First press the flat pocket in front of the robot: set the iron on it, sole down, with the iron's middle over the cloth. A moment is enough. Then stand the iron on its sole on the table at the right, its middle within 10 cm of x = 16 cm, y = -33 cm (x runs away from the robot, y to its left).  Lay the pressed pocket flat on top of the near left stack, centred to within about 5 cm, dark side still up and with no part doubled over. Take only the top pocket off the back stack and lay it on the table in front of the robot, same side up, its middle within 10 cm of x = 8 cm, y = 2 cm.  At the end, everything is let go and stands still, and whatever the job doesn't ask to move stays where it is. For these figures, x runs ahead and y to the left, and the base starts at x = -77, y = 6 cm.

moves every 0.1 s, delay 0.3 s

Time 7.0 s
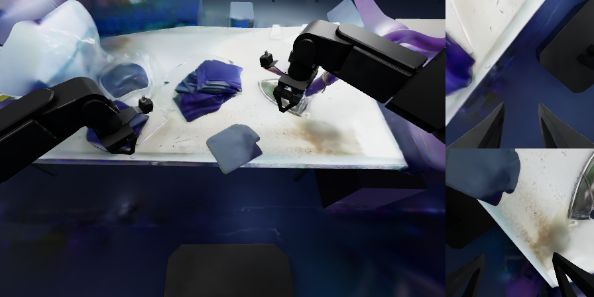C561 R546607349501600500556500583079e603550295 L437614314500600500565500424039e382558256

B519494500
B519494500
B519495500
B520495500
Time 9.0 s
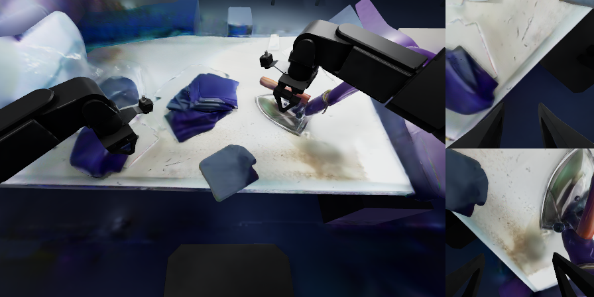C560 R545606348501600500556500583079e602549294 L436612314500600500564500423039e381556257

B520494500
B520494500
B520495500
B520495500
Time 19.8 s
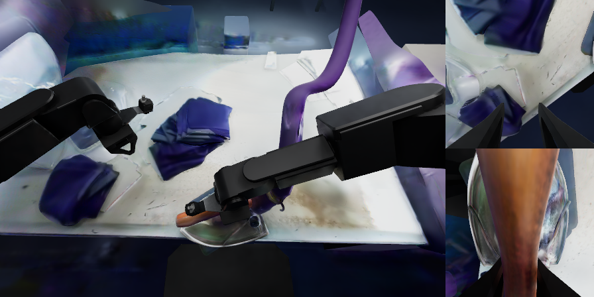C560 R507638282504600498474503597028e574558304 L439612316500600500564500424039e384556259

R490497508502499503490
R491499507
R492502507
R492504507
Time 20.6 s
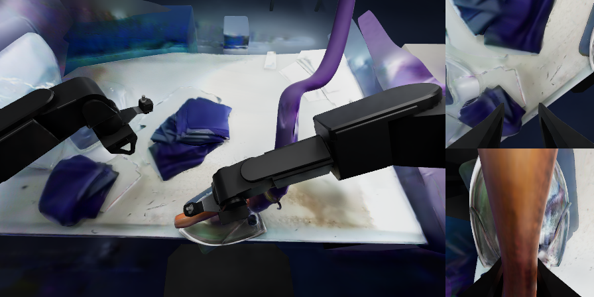C560 R505639282501600499472501596028e573558304 L439612316500600500564500424039e384556259

R495502508
R495502508
R495502508
R495502508
R495502508
R495489508
R495476508
R503466510
R509455514502498503490
R517458520503497505490
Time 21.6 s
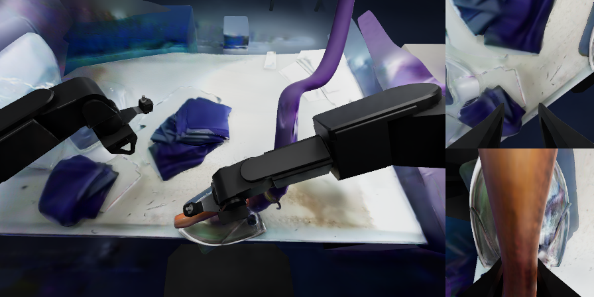C560 R505639282502600499473501596028e574557305 L439612316500600500564500424039e384556259

R521467525504496505490
R523476524504496505490e530468503
R524479521503496504490e529471500
R526480520503495503490
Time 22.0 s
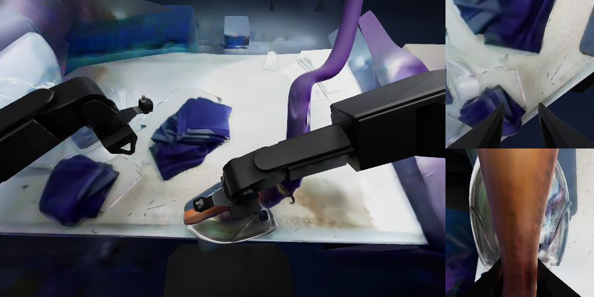C560 R515632286504600498471503596028e582550305 L439612316500600500564500424039e384556259

R526481521503496504490
R527481522503496503490
R527481524504497502490
R526481526505497502490e530480489
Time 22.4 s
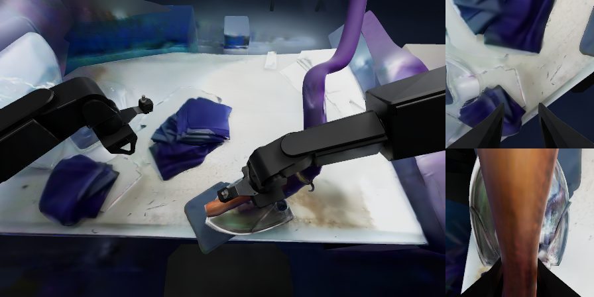C560 R528632290502600497465504594028e593543304 L439612316500600500564500424039e384556259

R528483528505497502490e531482487
R528484530504500504490
R526484530504499503490
R526481532505499502490
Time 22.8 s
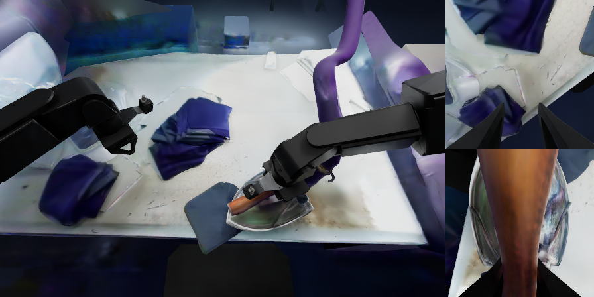C560 R542631294503600497458504591028e603538301 L439612316500600500564500424039e384556259

R528480535507498502490
R530482534506499502490e524480486
R533484531505499501490e523483485
R530484532505500502490
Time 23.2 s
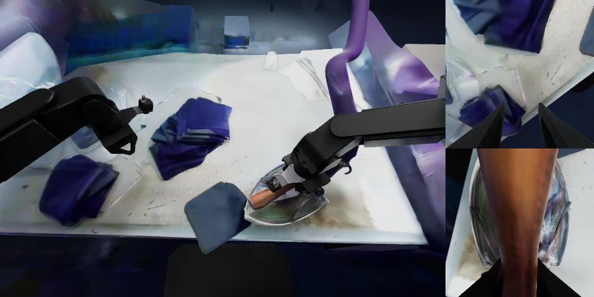C560 R552631298502600496455504589028e611535296 L439612316500600500564500424039e384556259

R526482532505499503490
R526480535506499503490
R529479538507499502490
R531479539507500502490
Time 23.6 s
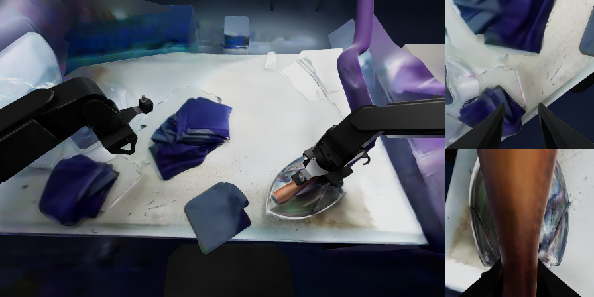C560 R568632303502600494449506586028e618531291 L439612316500600500564500424039e384556259

R531484537507500501490
R528488534507499501490
R518488528506500501490
R510491523505501501490
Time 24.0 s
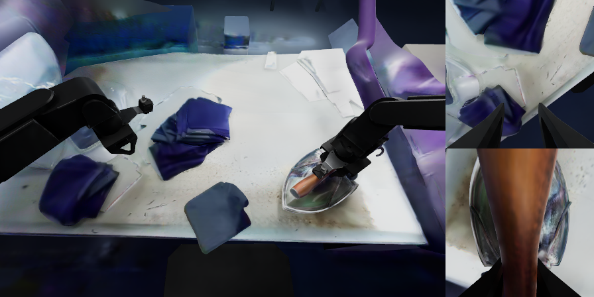C560 R579632309501600495445505584028e622528288 L439612316500600500564500424039e384556259

R505496522505501502490
R501500521505501501490e500504499
R499502518505501501490e500507499
R493500516504501503490
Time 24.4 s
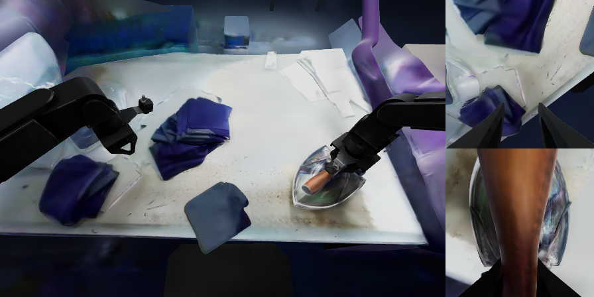C560 R587635312501600496444504583028e623528287 L439612316500600500564500424039e384556259

R489492519504501503490
R489492520505500503490
R490495519505500503490
R491497516504500502490
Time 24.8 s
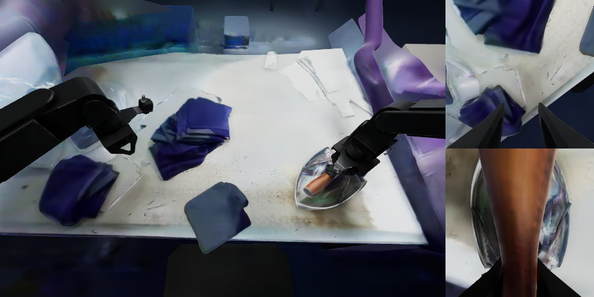C560 R590640312502600496445504583028e623531287 L439612316500600500564500423039e384556259

R492499515504501502490
R492501515504500502490
R492501515504500501490
R492501514504501501490
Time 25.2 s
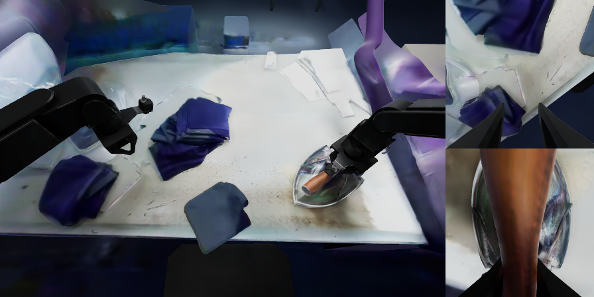C560 R589640313501600497445503583028e622531287 L439612316500600500564500424039e384556259

R493501513504501501490
R493501513503500501490
R493501512503500501490
R493501513504500501490
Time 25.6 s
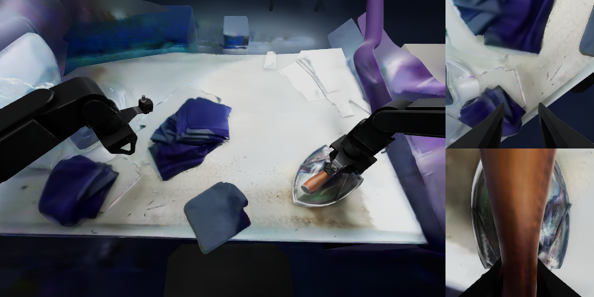C560 R589640314501600497444503583028e622531287 L439612316500600500564500424039e384556259

R493501512504500501490
R493501512503500501490
R493501512503500501490
R493501512504500500540 L511507497
R493501513504500500540 L522514494500501500500
R493499510502500501540 L535521487498504499500e512508514
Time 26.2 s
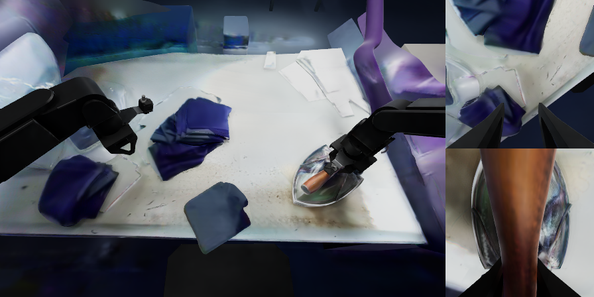C560 R589640314500600497445503583028e622531287 L439612316500600500564500424039e384557259

R496497507502500501521 L541524482498505498500e514508517
R499497505502501501506 L536520485499506500500
R500498503 L525506498501504499500
R500498501 L528508495500503498500
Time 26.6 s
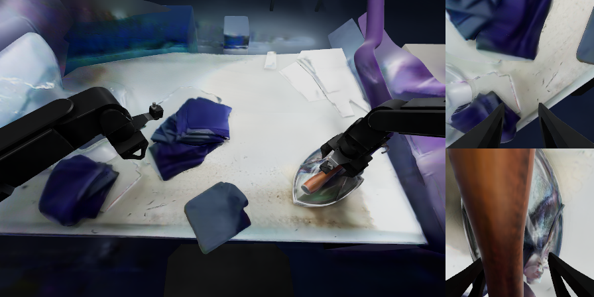C560 R587641316500600500444501583071e621532288 L445619313499600499565500424039e387559261

L529514493e513501520
L538519488499504499500e518503524
L525509492500506501500
R500491500 L526508496501503499500
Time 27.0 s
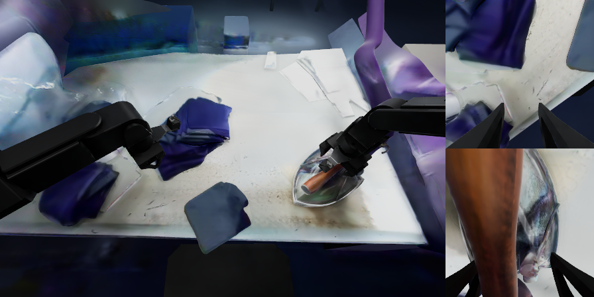C560 R587641317500600501444499583074e621532288 L456626310500600499565499424039e392563266

R500483500 L528513494501503500500
R500478500 L538519489499504499500e525510520
R498482503 L526515491e517500520
R498481501 L518515494499503502500
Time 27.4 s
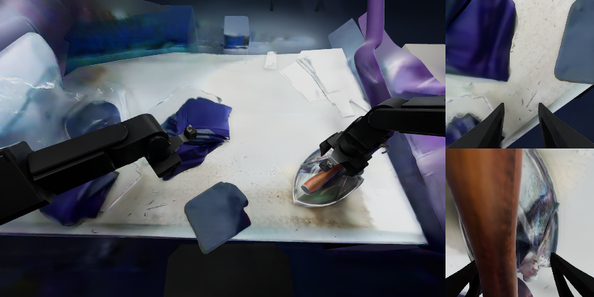C560 R587640317500600500445500583074e621532288 L464629308499600500561501421039e396565271

R498478498 L522514500
R499472501 L533520493500503500500
R498480503 L524516493e520504514
R498480500 L515520493e517501513
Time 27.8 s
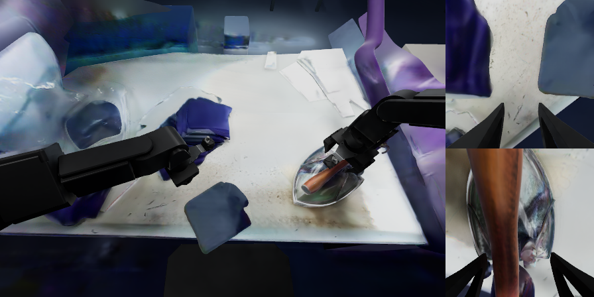C560 R587632317500600500445500584074e624527286 L476636304500600500559500419039e404569276

R498479497 L509522496500502503500
R498476501 L514517503
R498481502 L512514500
R498484499 L505515499
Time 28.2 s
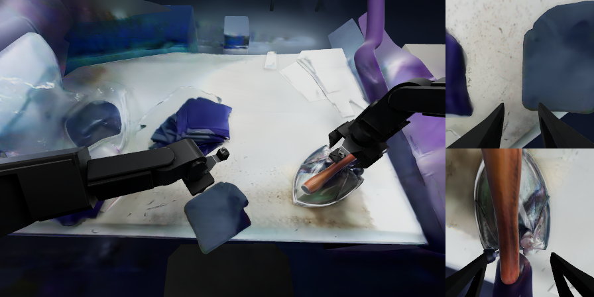C560 R587626317500600500445500584074e626524285 L483643300501600498557498418039e411572280

R499485498 L501515499e507499506
R499485500e505497494 L500514499e507498507
R499487500e505498494 L501512497
R497490499 L502507505
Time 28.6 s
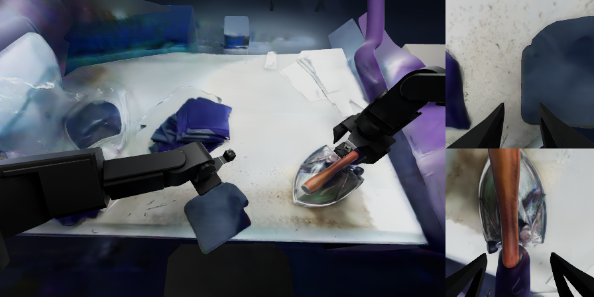C560 R587619317500600500445500584074e628520283 L487648301501600500557500418039e416574281

R498492496 L502508504
R499491497 L501509502
R500490500 L502509500
R499492501 L501506499
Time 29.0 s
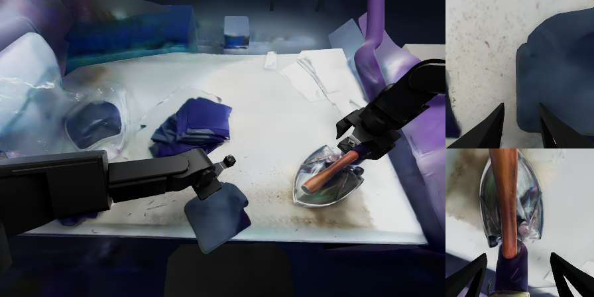C560 R587616318500600501445499584074e629519282 L487651300500600499556499417039e417574282

R498495500 L501504500e504498505
R499496499 L501503500e503497505
R499496499 L500502501
R499496499 L501499505
